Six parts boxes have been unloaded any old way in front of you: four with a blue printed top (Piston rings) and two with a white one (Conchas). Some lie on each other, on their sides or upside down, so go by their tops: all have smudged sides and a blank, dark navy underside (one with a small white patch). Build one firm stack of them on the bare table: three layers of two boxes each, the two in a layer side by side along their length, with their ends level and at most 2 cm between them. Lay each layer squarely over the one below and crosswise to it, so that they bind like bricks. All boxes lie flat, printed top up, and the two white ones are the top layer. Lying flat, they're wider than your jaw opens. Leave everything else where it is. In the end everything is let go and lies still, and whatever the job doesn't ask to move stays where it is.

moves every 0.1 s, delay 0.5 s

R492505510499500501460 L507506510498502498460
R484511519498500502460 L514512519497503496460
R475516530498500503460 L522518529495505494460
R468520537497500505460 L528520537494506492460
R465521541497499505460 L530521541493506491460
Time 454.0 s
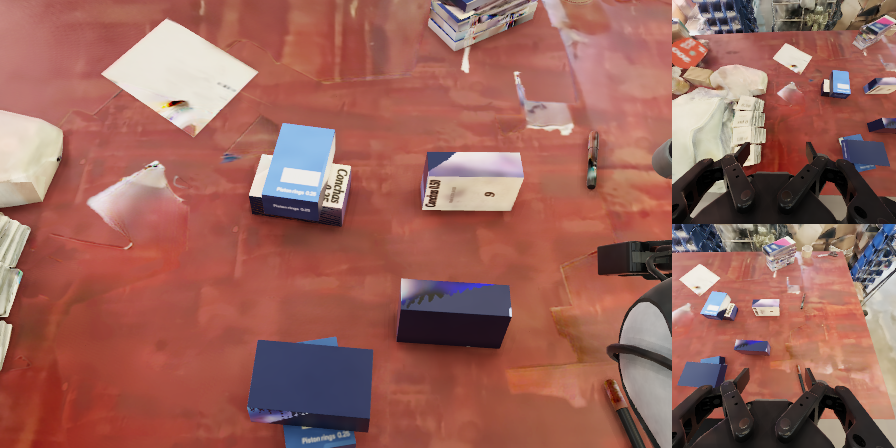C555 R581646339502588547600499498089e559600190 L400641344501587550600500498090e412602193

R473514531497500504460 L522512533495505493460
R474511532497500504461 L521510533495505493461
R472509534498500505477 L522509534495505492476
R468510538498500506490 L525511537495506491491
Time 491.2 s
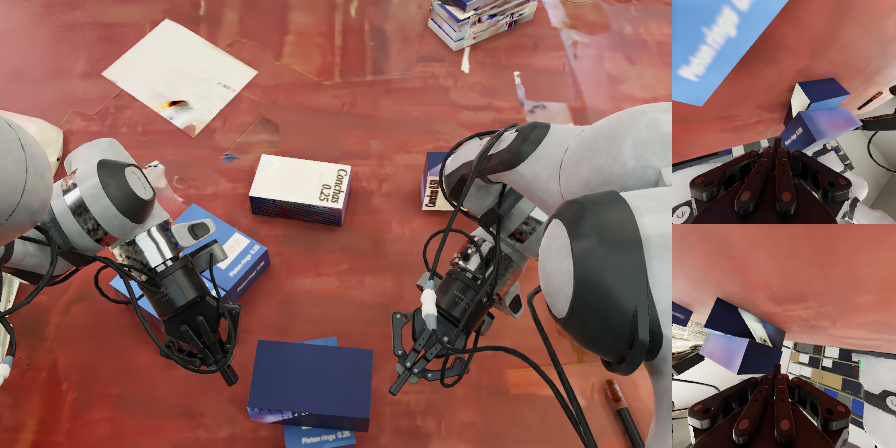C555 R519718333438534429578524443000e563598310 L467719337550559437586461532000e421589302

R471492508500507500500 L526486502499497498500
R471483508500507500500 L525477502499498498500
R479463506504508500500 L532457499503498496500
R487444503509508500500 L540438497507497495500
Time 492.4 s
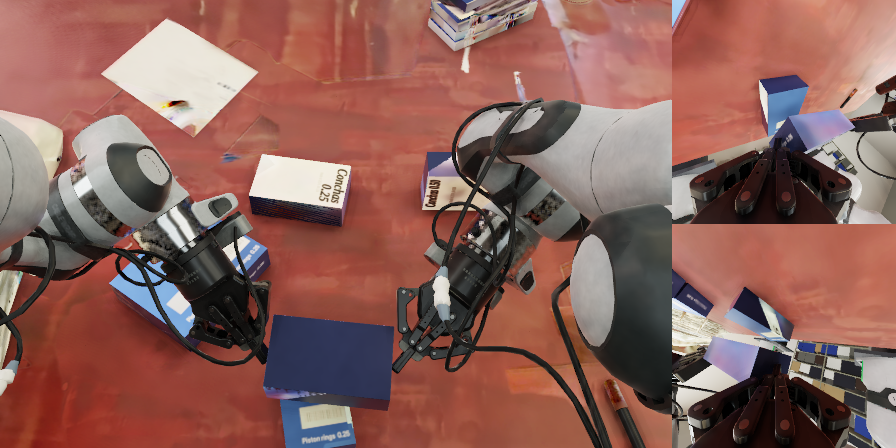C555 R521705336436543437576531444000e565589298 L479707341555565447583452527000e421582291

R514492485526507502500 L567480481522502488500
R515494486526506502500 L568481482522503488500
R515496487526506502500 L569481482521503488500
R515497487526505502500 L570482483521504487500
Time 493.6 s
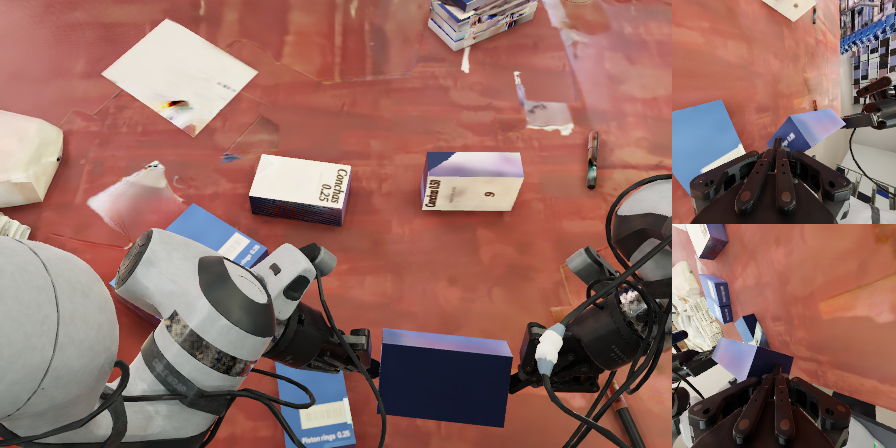C555 R558705329434574491574563475000e570573253 L517705335572570502569430482000e427576269

R512499498528504504500 L580495497521509486500
R510499499527503504500 L579495496521509486500
R506499500525502505500 L575495496520509485500
R497497502520502506500 L566493496515508487500
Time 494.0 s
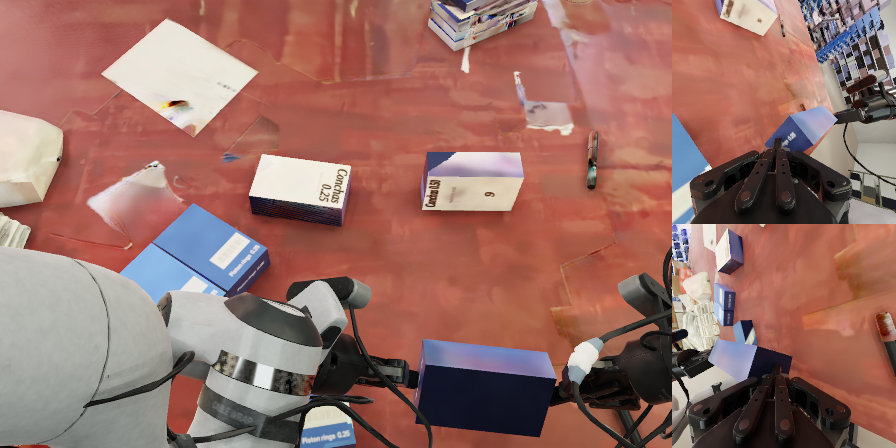C555 R571708327435576510575565491000e570574245 L529706333578562514562431462000e431577272

R488503503514501506500 L557496495511507488500
R482508504509500506500 L550498495507506490500
R478512504506500506500 L546497494506505490500
R476513504504499507500 L545496493504505491500
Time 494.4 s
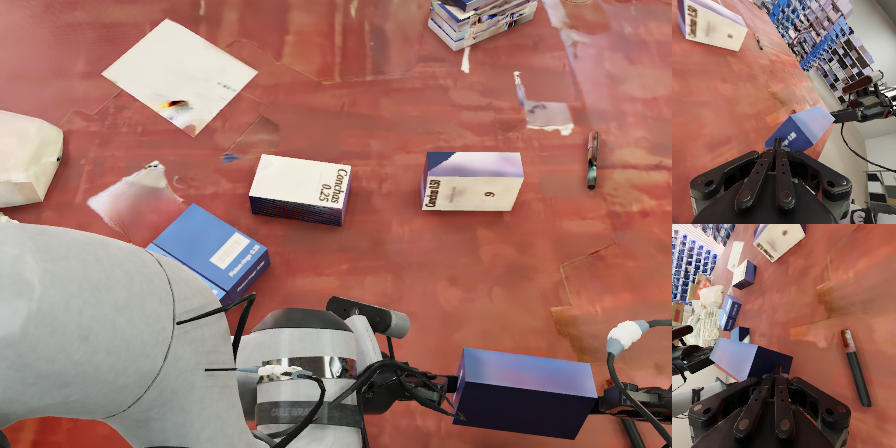C555 R583710326437572531577564507000e572574242 L542709333582552522555438444000e438581279

R476512504503499507500 L544494493504505491500
R476510505503499507500 L544492493503505491500
R476508507503499507500 L544490493503505491500
R476507507503499506500 L544489493503504491500
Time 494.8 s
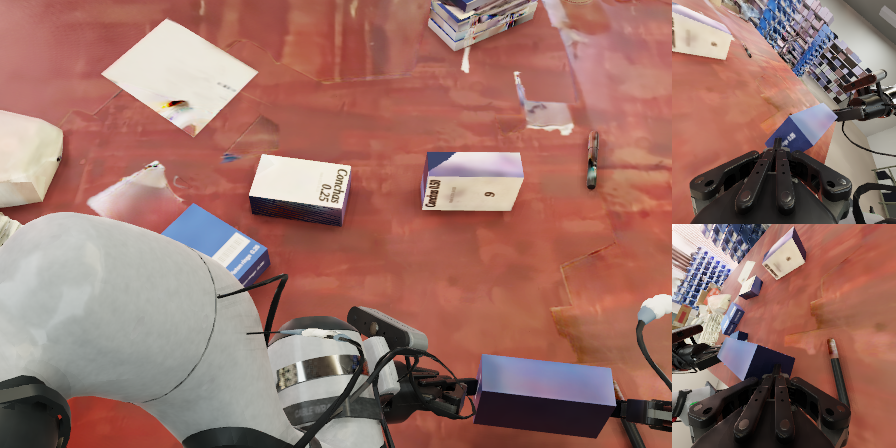C555 R587711326438568540577562514000e574574243 L546713333584548524551442437000e442584284

R476505507503499506500 L544488492503504491500
R475502507502499507500 L543485492503504491500
R474500507502499507500 L542483492502504491500
R473498507502499507500 L541481492502504491500
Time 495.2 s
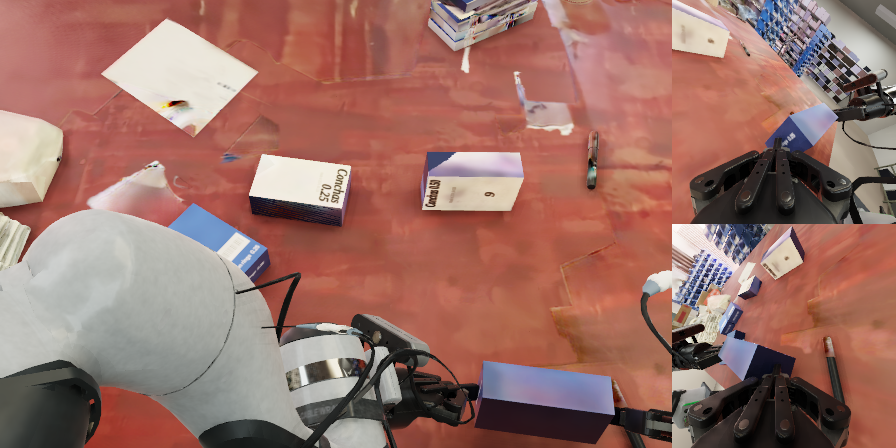C555 R588715325438567542577562515000e576574249 L548717333585547524550443435000e444587286

R472497507502499507500 L540480492502504491500
R472496507502499507500 L539480492502504491500
R472496507502499507500 L539480492502504491500
R472496507502499507500 L539480492501504491500
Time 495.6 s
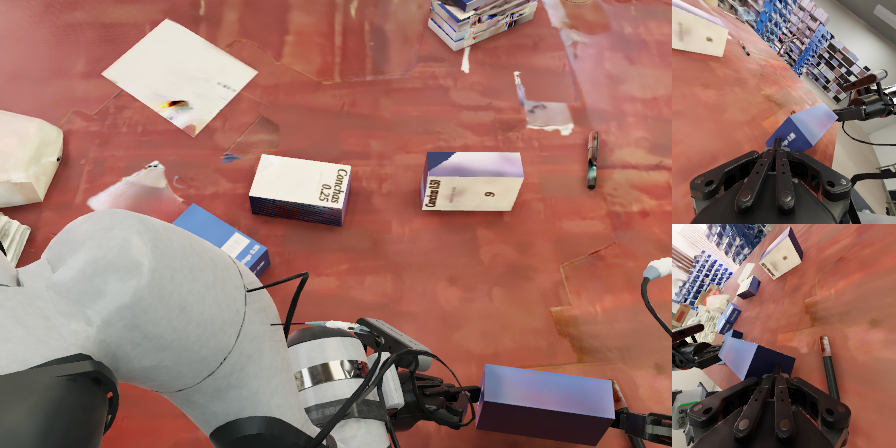C555 R589717325439567542577561515000e577574252 L549719334585546525550444434000e446588288

R472496507502499507500 L539480492501504491500
R473504510503498507500 L540487493502504491500
R474512512504497507500 L540495495504503491500
R474518513504497507500 L540501495504503491500
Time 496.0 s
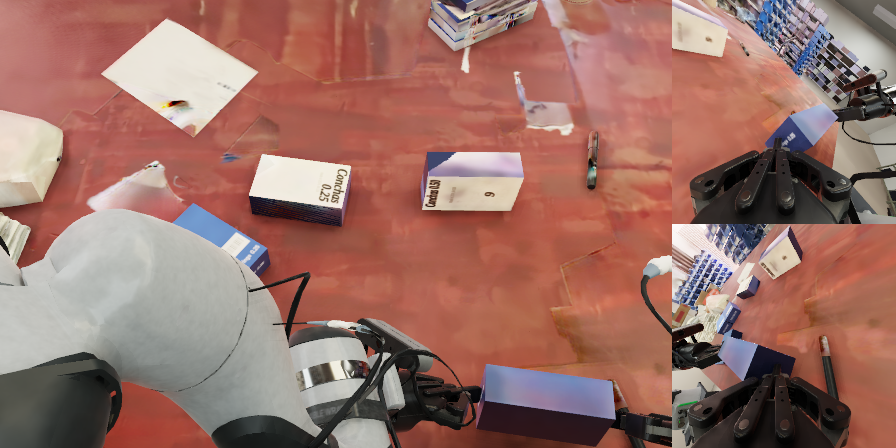C555 R589718325439567543578561516000e578574253 L549719334585546525550444434000e446588288

R474522511502496507500 L541505494504503491500
R475520509501497507500 L541503493503503491500
R475516509501497506500 L542499493502504492500
R475512508501498506500 L541495493502504492500
R474509508501499506500 L541492493502504492500
R473504508501499506500 L540489492502504492500
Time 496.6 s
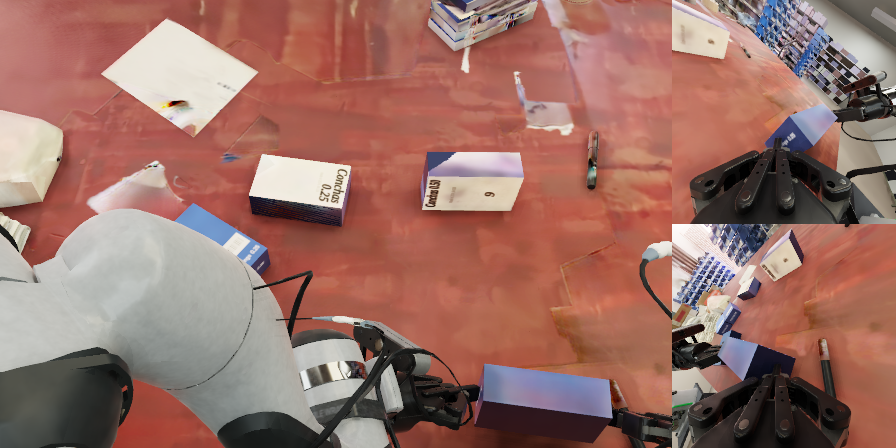C555 R589721327438565545577561519000e580575260 L548723335585545527550445433000e448590290

R472501507501499506500 L538490492501504492500
R487502506501499506500 L526494497501504492500
R502504506501499506500 L514498503501504493500
R512505505501499505500 L505501505501504493500
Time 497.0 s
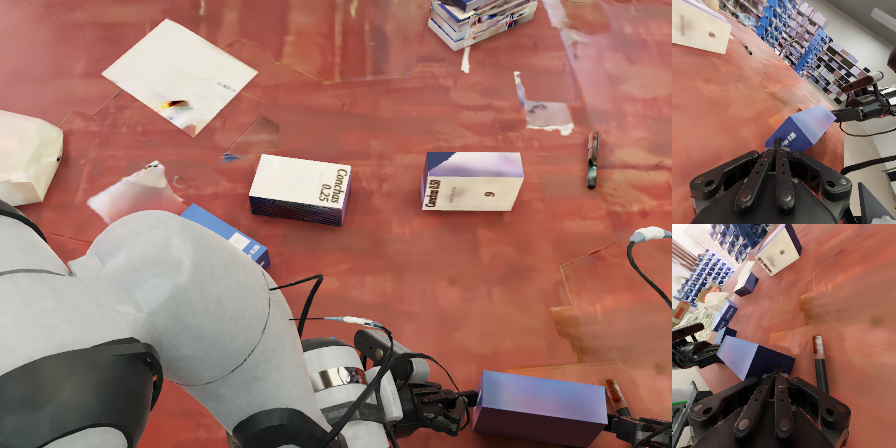C555 R590727327438565543577561519000e582577269 L549727335585544528550446433000e450593292

R518498499500501501500 L491494503501502496500
R523491491499503497500 L478487502501499499500
R520488490499504496500 L480483501
R514469493499505497500 L486465500
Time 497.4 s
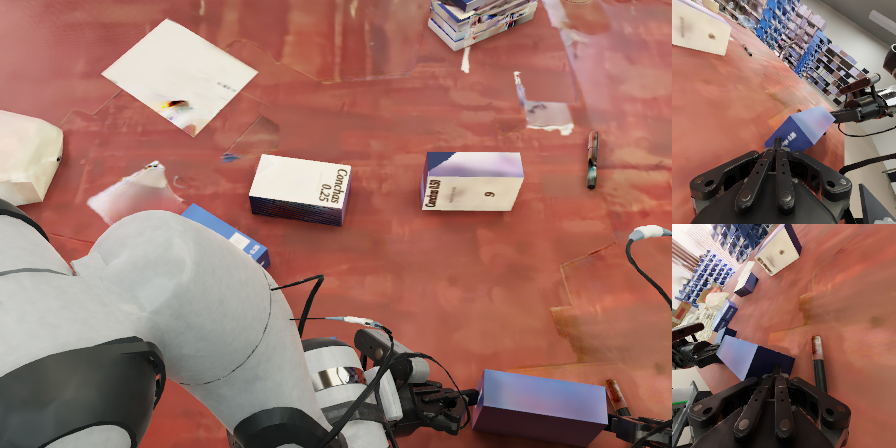C555 R590727328436564543576562520000e583578272 L549727336586543528549445432000e450593293

R507451497500505498500 L494450501501500498500
R496433501499504499500 L493437500498499498500
R486420504499504500500 L490429498495498499500
R471429506497504501500 L480437495491497499500
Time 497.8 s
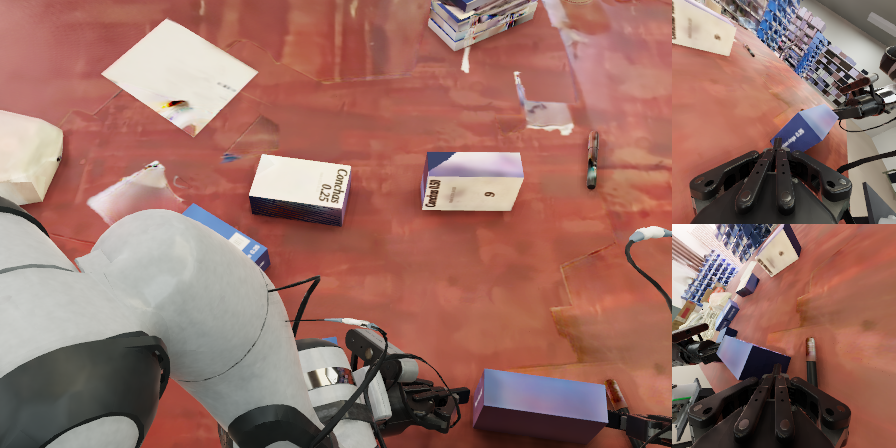C555 R594727328435564542575563521000e583579274 L546729337586543529550446432000e450593293

R459443508495502501500 L472448494488496500500
R451459507492500502500 L465460494487496500500
R460478503493500502500 L474473496490497499500
R460490502490499502500 L473481496489497500500
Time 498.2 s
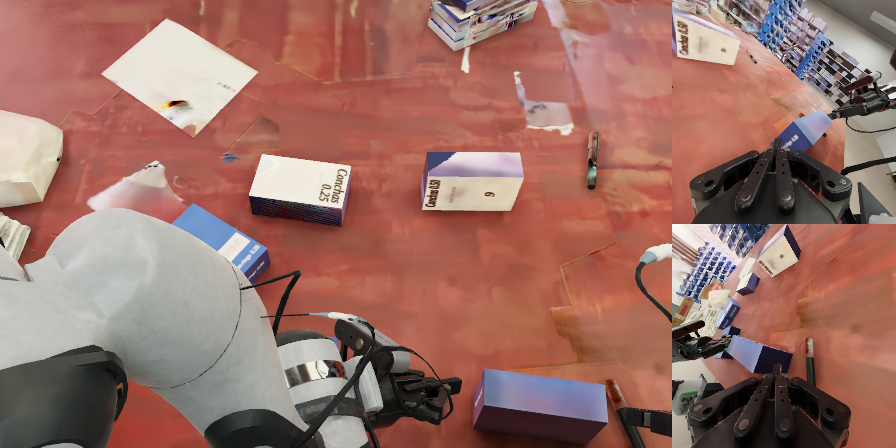C555 R597717326436567538576562520000e581576261 L543720338584544531552447433000e445588287

R457497502488499503500 L471487496487496500500
R451498504486498503500 L468488496485496501500
R446499506485497503500 L465488497484495501500
R444500508485496503500 L463488497484494501500
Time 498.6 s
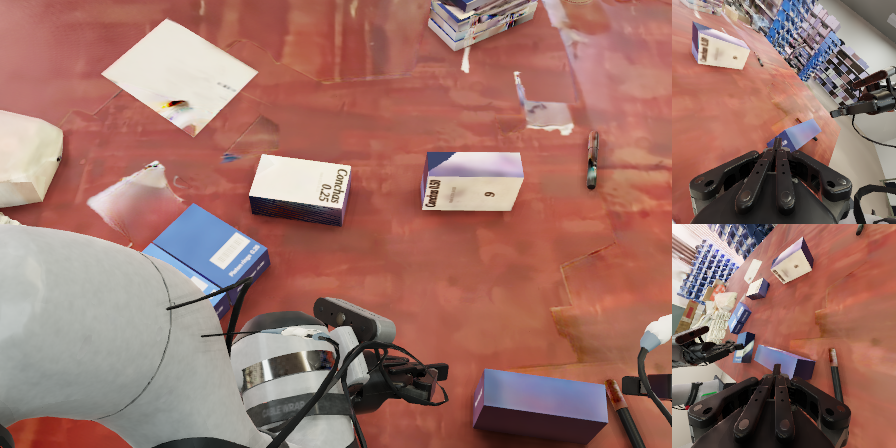C555 R589699329435568534576563517000e573575238 L535707337582549530557441442000e436580276

R445500508485496503500 L463488497484494501500
R446502509485497503500 L463490497484494501500
R447503511485498503500 L463491498484494500500
R447505514484498503500 L462492499484494500500
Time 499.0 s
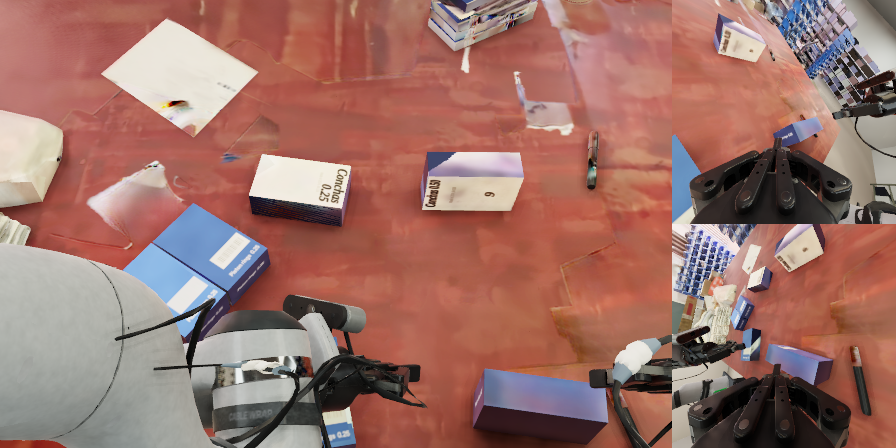C555 R576698330433571522574566511000e570575236 L524707335578556526562435455000e430577270

R462504513488499503500 L474491499488496499500
R461506514488499503500 L475492498488496499500
R459507515487499504500 L475493497487496498500
R452508515485499504500 L471494497484496499500
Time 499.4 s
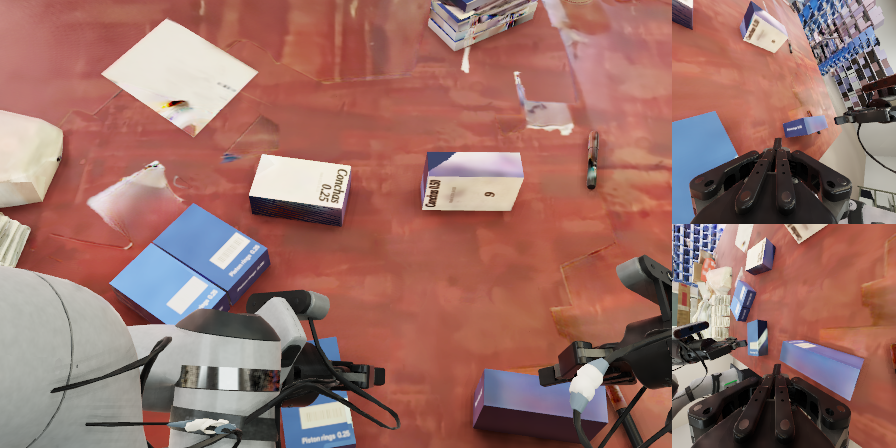C555 R561698331433574507574567506000e569574239 L513707334575563522567431471000e425575266

R461507514488500503500 L478492498488497498500
R459508514487499502500 L476492498488497498500
R456509514486499502500 L475494497487497498500
R450509514485499502500 L470495497484496498500
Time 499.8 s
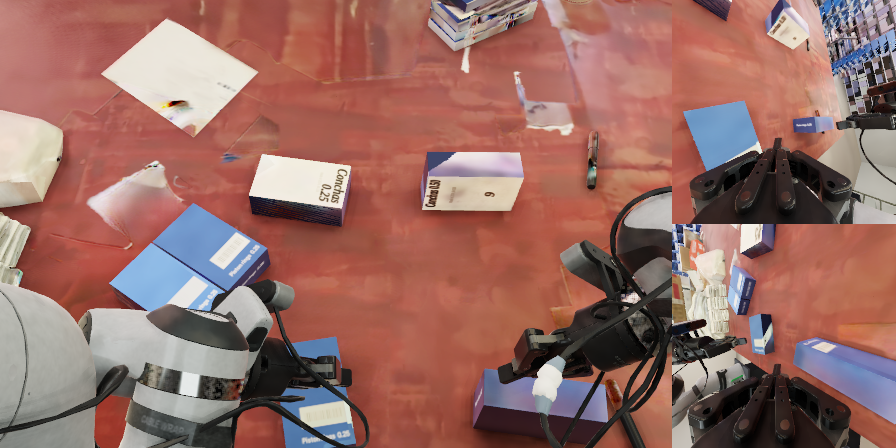C555 R550700332433574495574567502000e569574246 L503708334571568518570430484000e422574262

R459508513488500502500 L477494498487497498500
R458511513487500501500 L476495498487497498500
R456512513486500501500 L474496497486497498500
R454513513486500501500 L472497497485496498500
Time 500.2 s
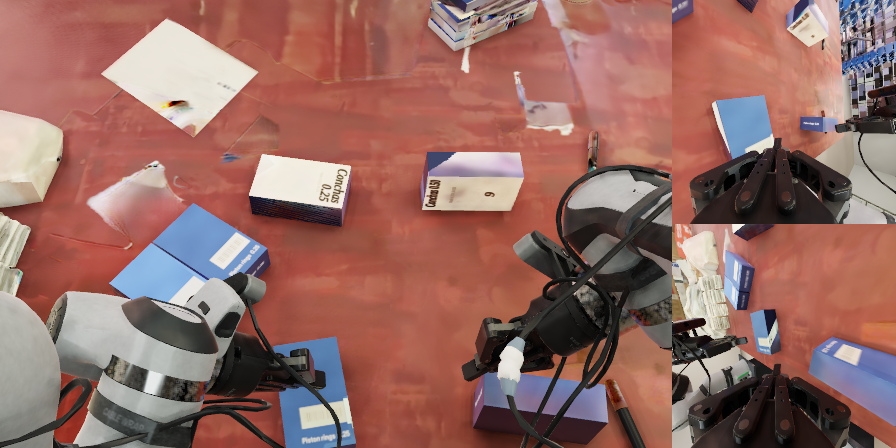C555 R539702334433573484574567497000e568573255 L494710334570570512571430496000e419574261

R459512513488500501500 L476496498487497498500
R465516512490501501500 L481498498490497499500
R472517510491502501500 L487500497492499499500
R477517509493502501500 L491501497493499499500
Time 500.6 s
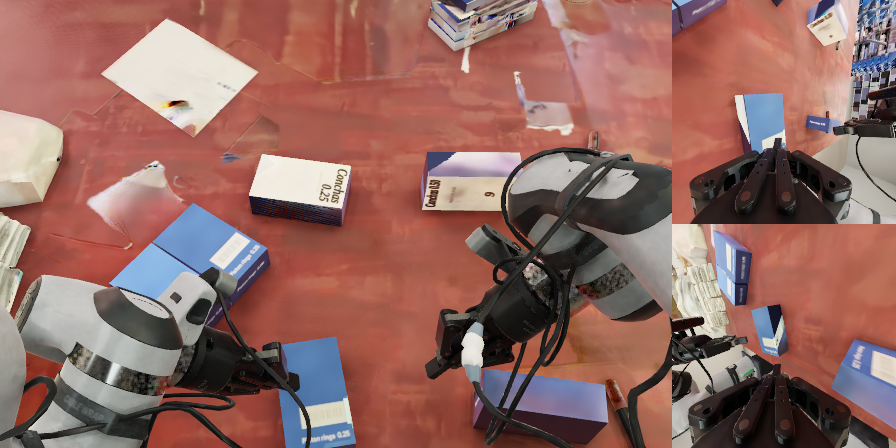C555 R529704335435571474575566493000e566574264 L487712334570571507571430507000e417574261

R480516508494502501500 L492502498493500499500
R482513507494503501500 L493502499493500499500
R483511507495503501500 L494503500493501499500
R484509507495503501500 L495503500494501499500
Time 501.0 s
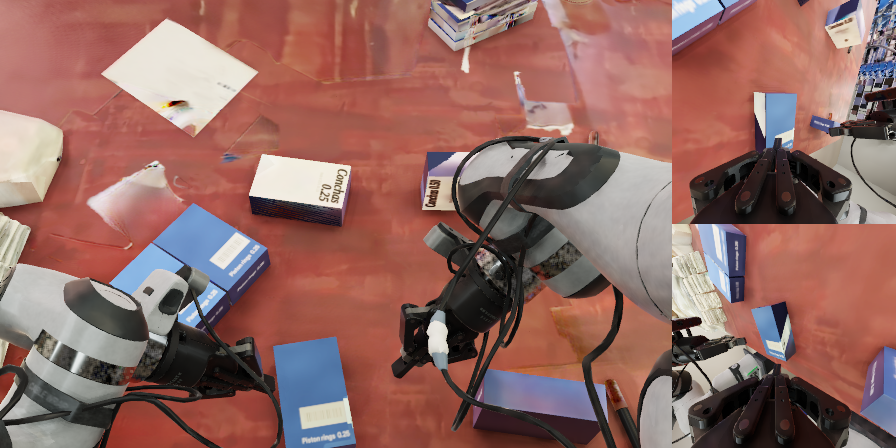C555 R519708336437568464576564489000e563577275 L479713334570571502570431518000e415574262

R484508506496503501500 L495503501494501500500
R484508506496504501500 L496502502495501500500
R484508506496504501500 L497501502495500500500
R486506505497504500500 L498500503495501499500
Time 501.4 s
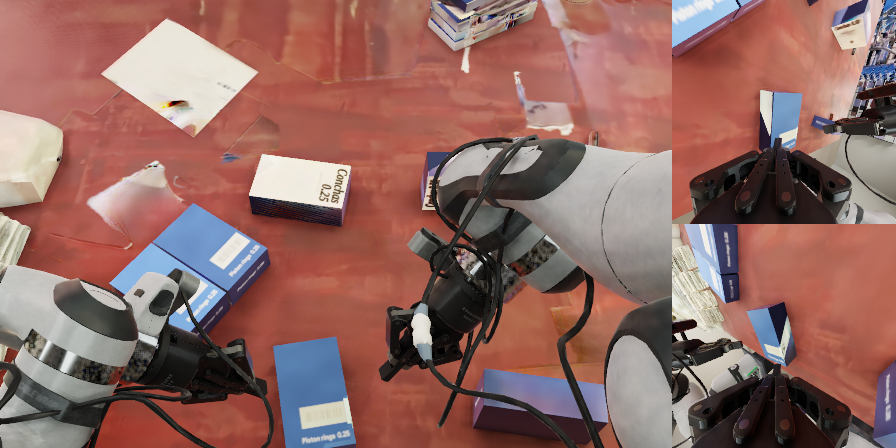C555 R516712337437567460576564488000e562579281 L476714333571571501569431522000e415574263

R488505505497504500500 L499499503496501499500
R490503505498504500500 L500498503496501499500
R491502505498504500500 L500497504497501499500
R491502505498504500500 L501497504497501499500
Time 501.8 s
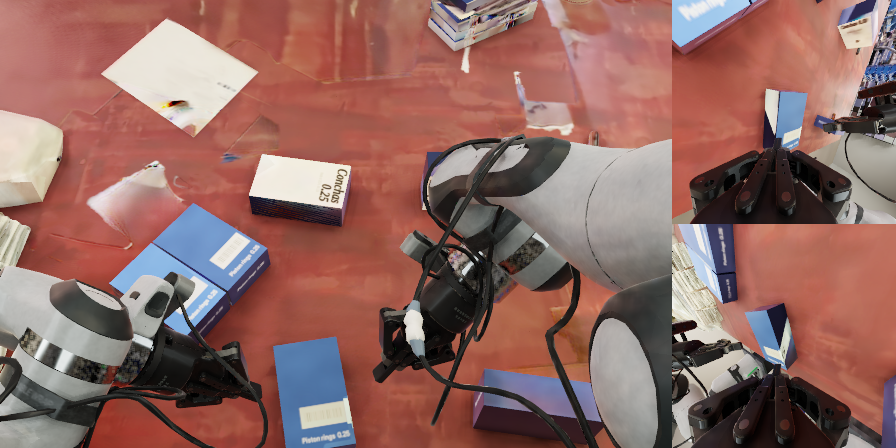C555 R514714337437566459576564487000e561580284 L475716332570571499569432524000e415574264

R491502505498504500500 L501497504497501499500
R493503504498503500500 L501497504
R496503503 L501498504
R500503503 L501500502
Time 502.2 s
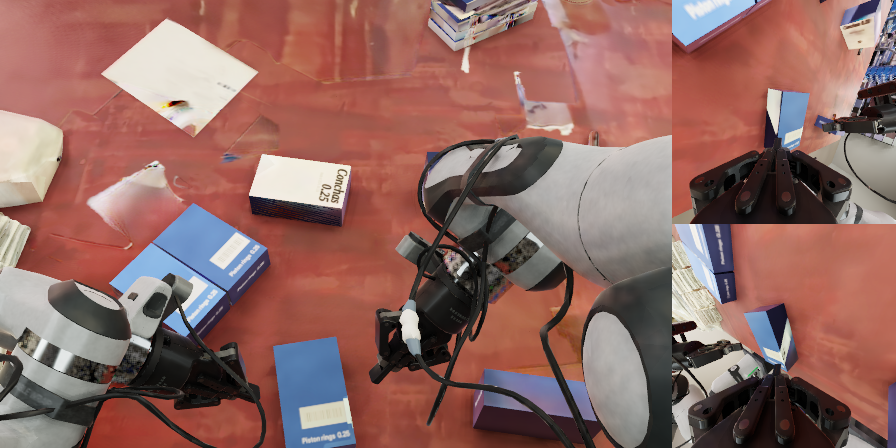C555 R513715337437566458576564486000e561581285 L474716332570571499569432524000e415574265

R502502502
R502500502
hold
hold
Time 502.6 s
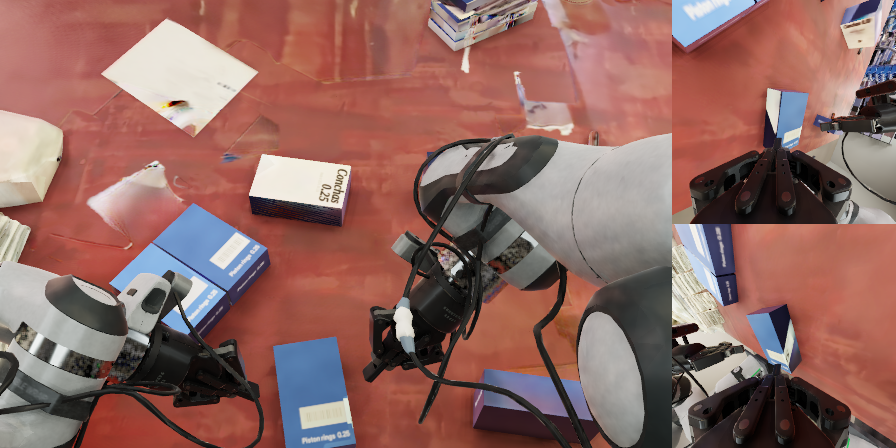C555 R511715338436565458575564483000e560581286 L474715332571570497569432525000e415574265

hold
hold
hold
hold
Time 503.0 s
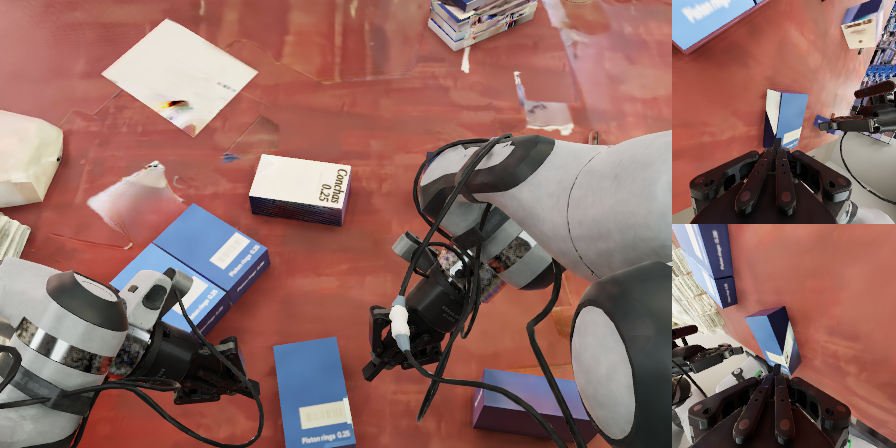C555 R511716339436565459575563482000e560582287 L474716333571570496569432526000e416574266

hold
R500513500 L500513502
R500527501 L500527503
R500541502 L500541504
R499552502 L500552507
R498543502 L500545508
R494536503501498502500 L503539510
R490528504501498502500 L506532511
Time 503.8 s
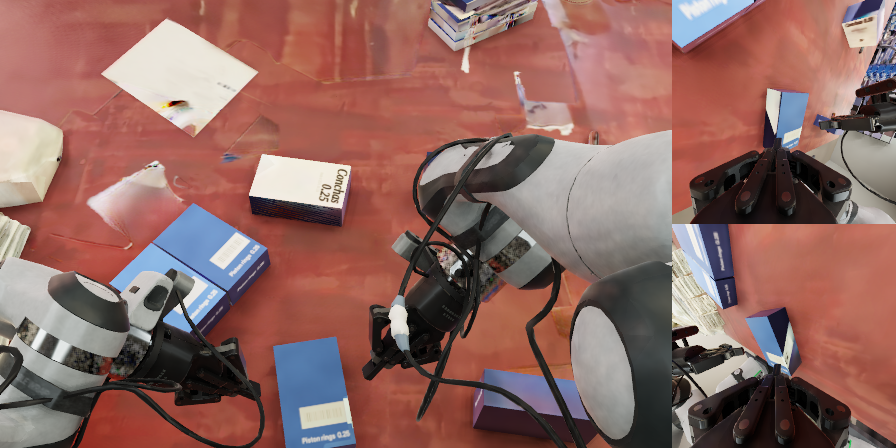C555 R511717339436565459576563482000e559583289 L474717332571570496569432526000e417575269

R485518503502498502500 L512522511
R482512501501498502500 L515515509503499500500
R479505498501498503500 L519508507503499500500
R477502496501498503500 L521502506503499500500
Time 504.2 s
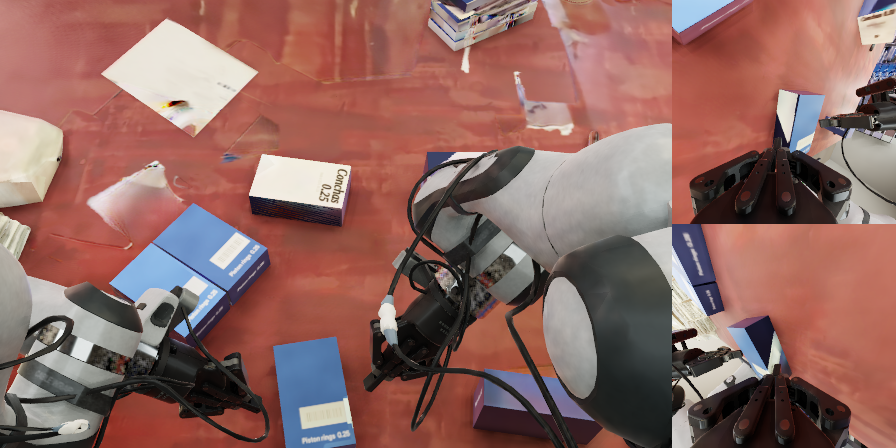C555 R511729339436566459576562481000e558587295 L474728332571570494569433527000e421578280

R477500495501499503500 L522499505504499499500
R477499494501500504500 L522497505504498498500
R479490495501500504500 L521487504503498498500
R479481494501500504500 L520478503503499498500
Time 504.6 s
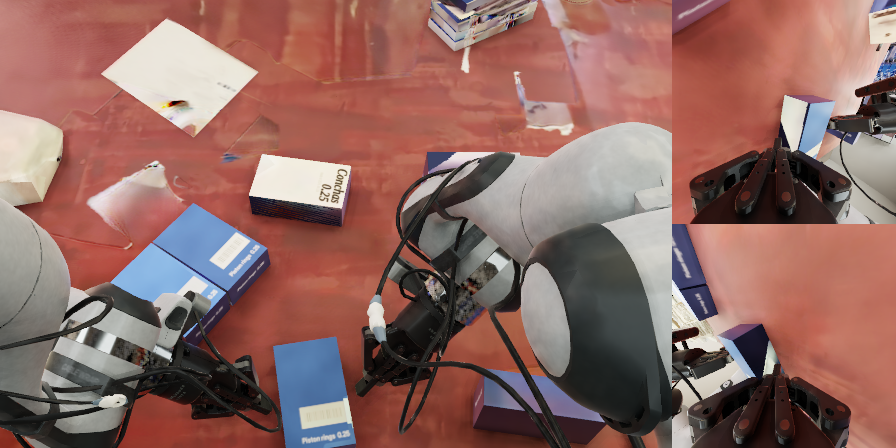C555 R507733340436565459576563481000e556590299 L478733334572570494568432527000e424581287

R473463499501503504500 L514461510503503498500
R467446504501506504500 L507444515502507497500
R460441509500510504500 L499440523502511497500
R456443510499513504500 L495442528502513495500
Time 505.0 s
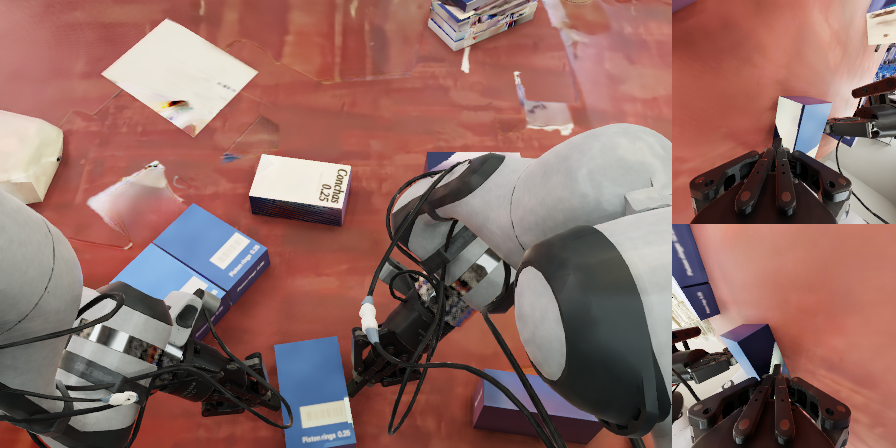C555 R505733340435565460575563481000e556590299 L480733335571570495568432527000e425581287

R458454506499512504500 L497453523501512494500
R458463506498513503500 L497463523500513494500
R457470508498513502500 L497469525499515495500
R460475508498512502500 L501474523499514495500
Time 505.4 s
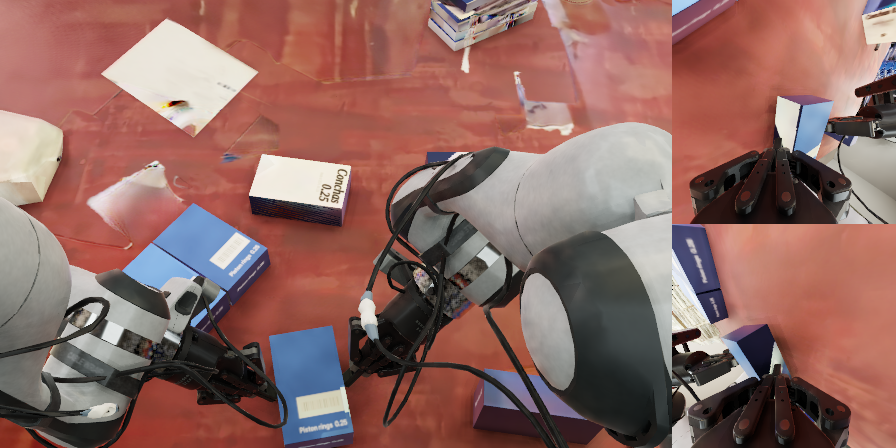C555 R502726344433565465574564478000e556587295 L477726340569572492572434523000e422579283

R458475511499513502500 L500477527498515495500
R457474514499514502500 L500479530498516496500
R459475513499513502500 L502482527497516496500
R457475516500514502500 L502483530497516496500
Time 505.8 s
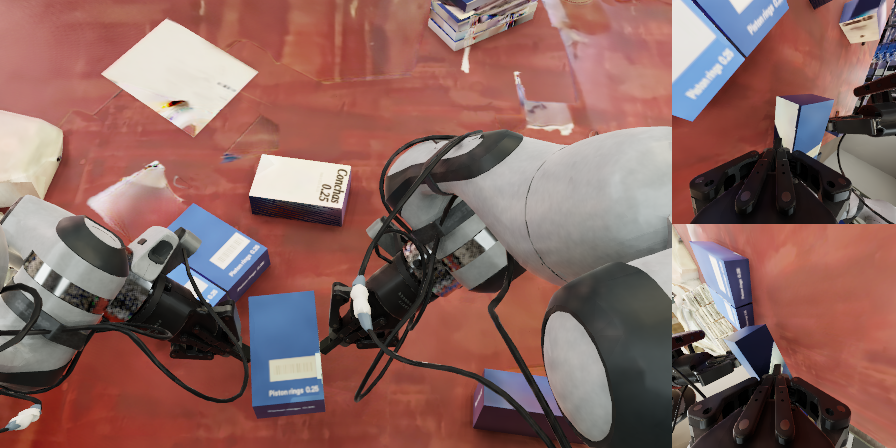C555 R494715350428564474569565468000e556583289 L469715348568572485573433512000e418578281

R455474519500514502500 L501485532497517496500
R456475519500513502500 L503486530497516496500
R454474522500513503500 L501487532497517496500
R452474526500514503500 L500488533498518495500
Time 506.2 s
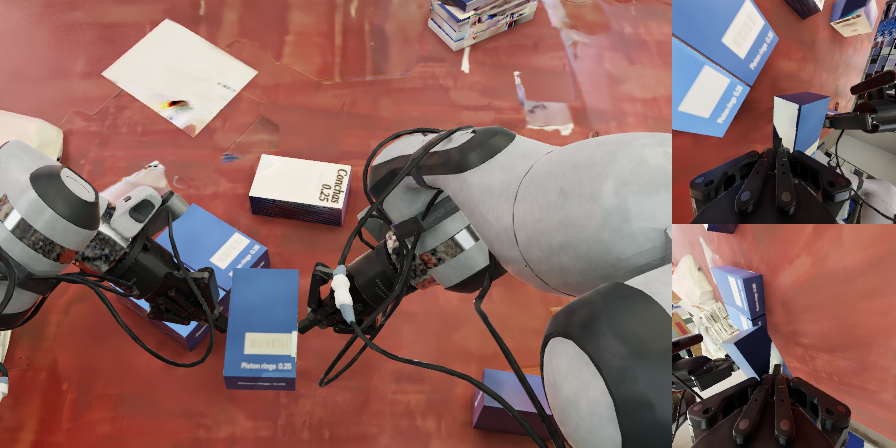C555 R486712356425564485564565458000e555582286 L461710357566572476574433502000e416579286

R454474526500513503500 L501489531498518495500
R453475528500514503500 L501490532498519494500
R454477529500514504500 L502492530498519494500
R456479528501513504500 L503493527498518494500
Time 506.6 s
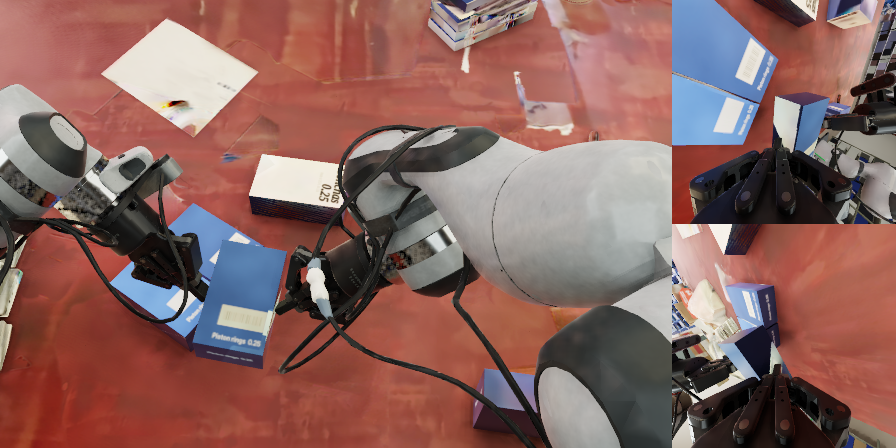C555 R479709362424565496557564449000e553581284 L454706367561572466575434493000e416584295

R461482525501510504500 L507496520498515494500
R467492522500507503500 L512503513499513494500
R473499520500505503500 L515508506499510494500
R476504518500504503500 L517510502499509494500
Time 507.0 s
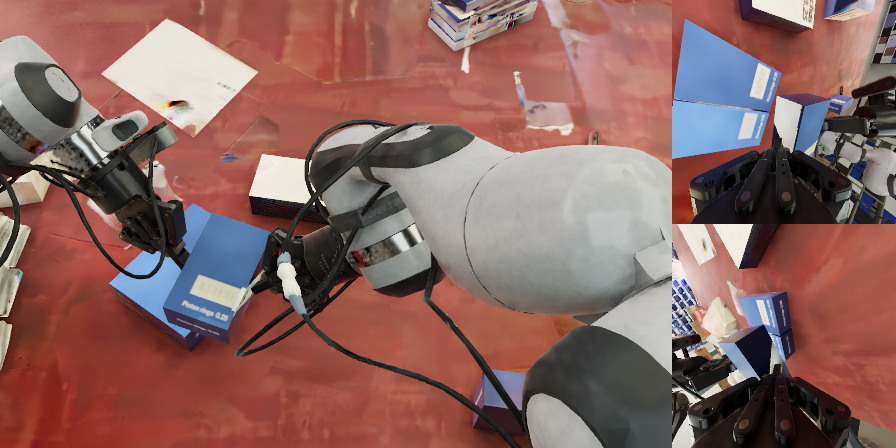C555 R471705368425565508549564441000e550581283 L447702377555572457573434483000e416590304

R477505516501503503500 L518509499498508494500
R478504515501502503500 L519506498498507494500
R479502515502501503500 L519504497498507494500
R479501515503501503500 L519503497498506494500
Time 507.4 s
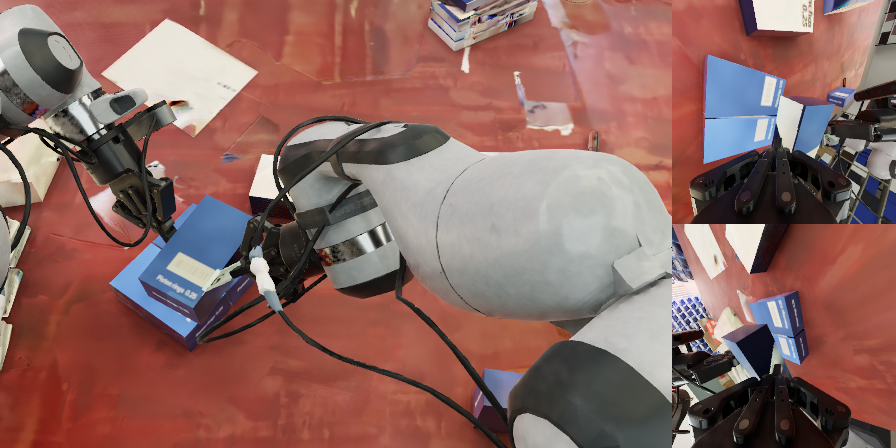C555 R465703372425565515544564437000e548582284 L443703384550572452571434476000e415597312

R479500515503501503500 L519502496499506494500
R480499514503500503500 L520501495499506494500
R481496513503500503500 L521498494498506494500
R482494512504499502500 L522496493498505494500
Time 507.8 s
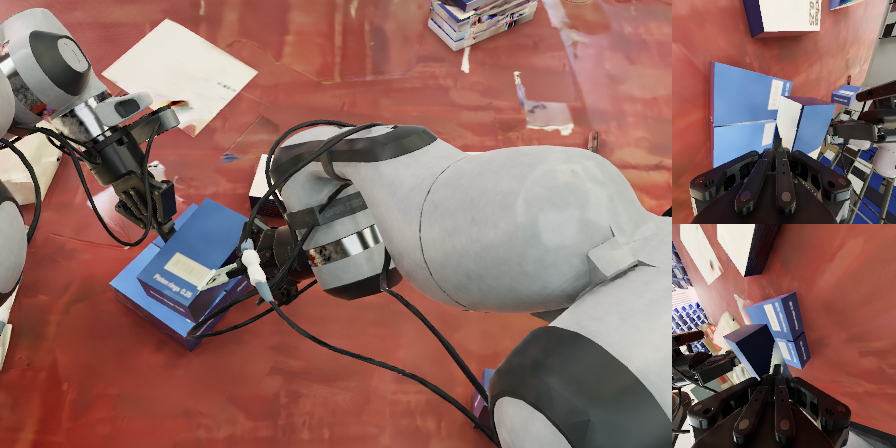C555 R463706373426565516541563434000e546584286 L442707386549572450571434475000e416600316

R483493512504499502500 L522495492498505493500
R483492511504499502500 L522495491498504493500
R483492511503499503500 L522494491498504493500
R483492511503499503500 L523494491498504493500
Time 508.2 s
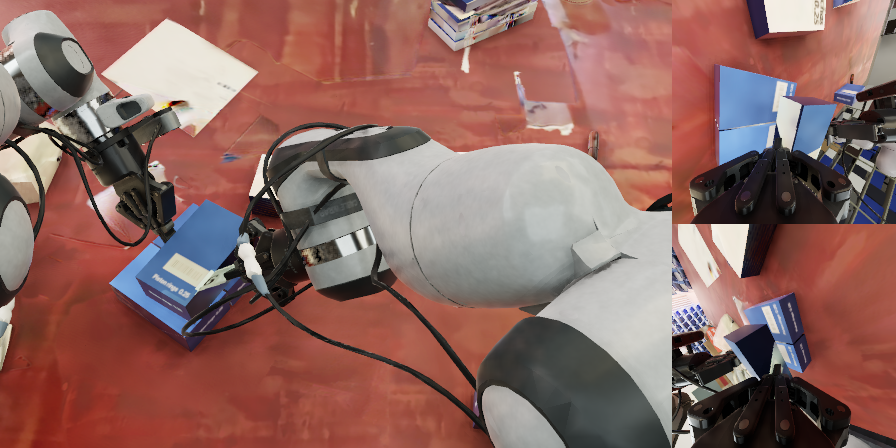C555 R462709374426565517540563433000e545585288 L441709387548572450571435473000e415603318

R483492511503499503500 L523494491498504493500
R484492510503499503500 L523494491498504494500
R487502512502499503500 L527504493498504494500
R490512513502499504500 L531514496497504495500
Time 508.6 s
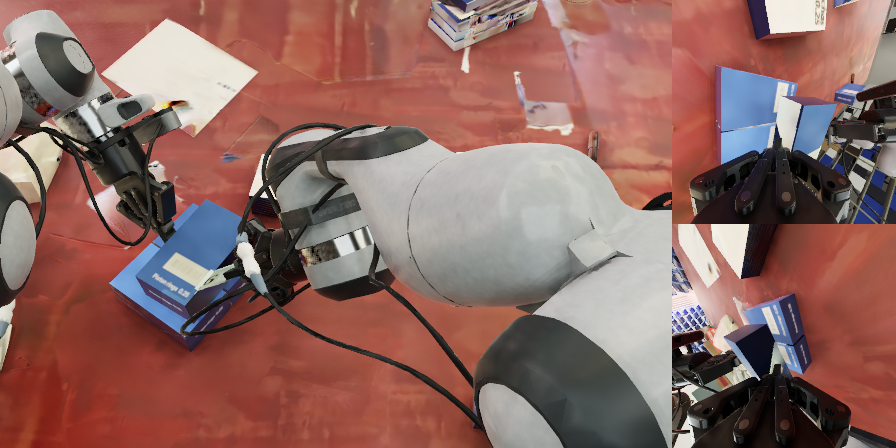C555 R462709375426565517540563433000e545586289 L441710387548572449571434473000e416604319

R492519514501499504500 L533521498497504495500
R493522515501499504500 L534525500497504495500
R491518516502499505500 L532522499497504495500
R488512516502498505500 L529517499498503495500
R486506515503498505500 L526511498498503495500
R485501515503498506500 L525507497499502495500
R485497515503499506500 L525505496499502495500
R485497514503499505500 L524505496499502495500
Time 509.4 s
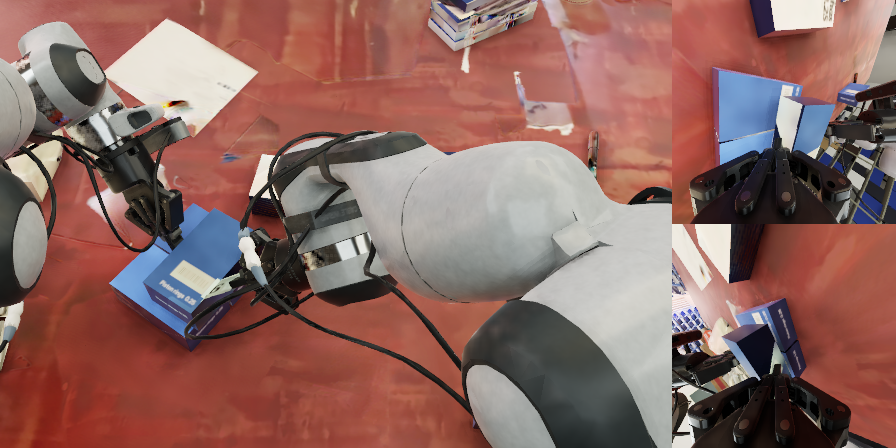C555 R464716374427566517540562432000e544588292 L443716388547571447570434473000e416607321

R495502508503499505500 L513506503499502495500
R504507502503498504500 L502507511499502495500
R513498494501497502500 L492499515501503497500
R522490485499496499500 L483490518503503500500
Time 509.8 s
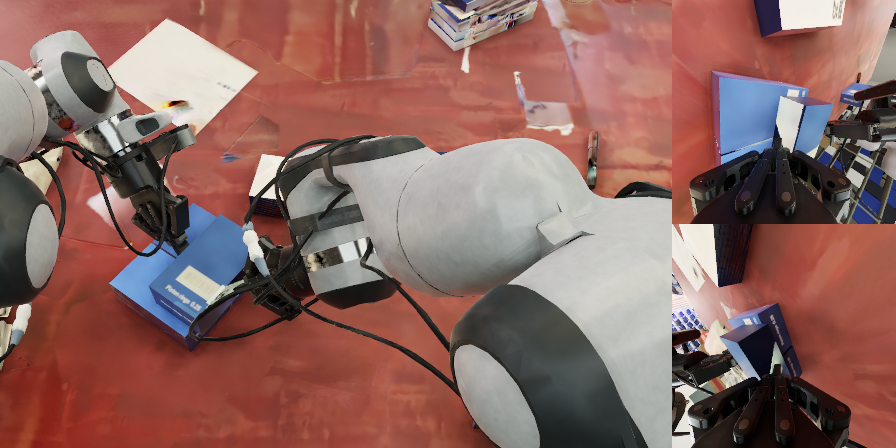C555 R464720375426566516540562432000e543590295 L444720388546570446570434474000e416610323

R521474485499496499500 L488471514503503500500
R518459484498496499500 L496453508502503500500
R527447480497495501500 L514443497500502501500
R538444475496494501500 L529438488498500503500
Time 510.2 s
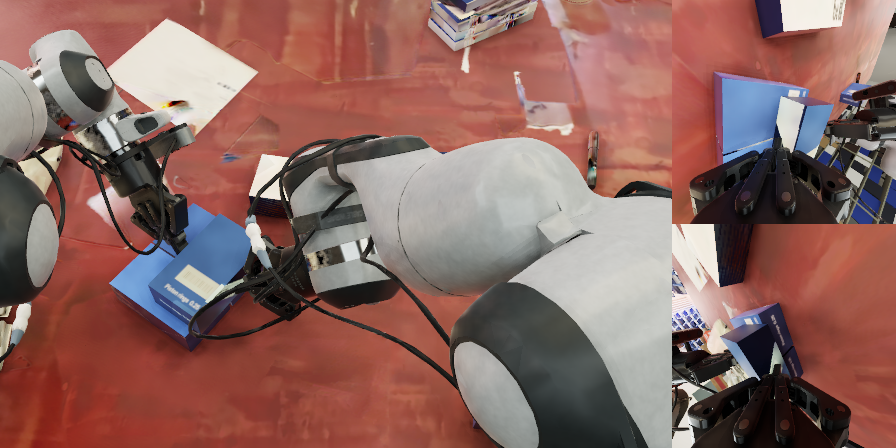C555 R465720375425564517539563433000e544589295 L442720390547570446570433474000e415611324

R550456470495493502500 L539452481497499505500
R557469468495493501500 L544468476496498505500
R558481467494493501500 L546482472495498505500
R543490472495494500500 L535493474496499503500
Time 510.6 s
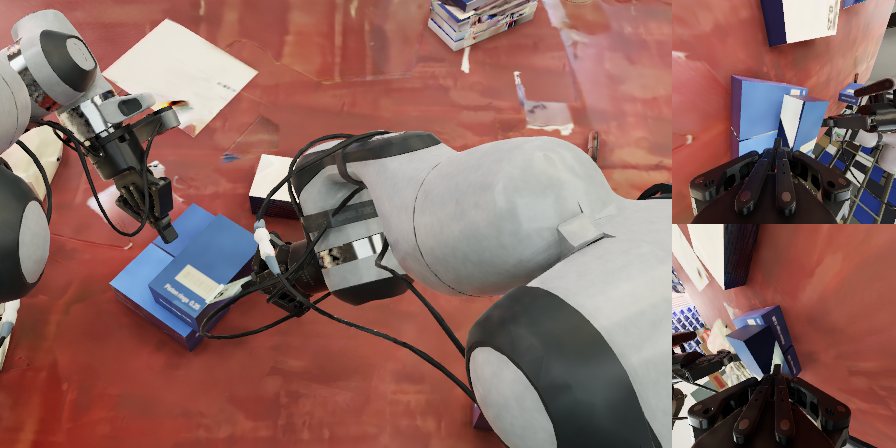C555 R468713374425565515541562433000e547586290 L438710393546571446570434473000e414610323

R540494472495494501500 L534497475496498503500
R540495472495493500500 L535498476497497503500
R546495470494492500500 L540497475496496503500
R539494475495494500500 L535497479498497502500
